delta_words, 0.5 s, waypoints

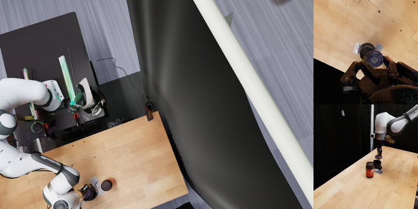R -439 1413 -239, -1 100 2, 60 -1 80, 66. Camera 1545, 0 98 21, 100 0 0

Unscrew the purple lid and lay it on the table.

R left 117 down 34 near 46 tipnear 1 cw 21 close 40
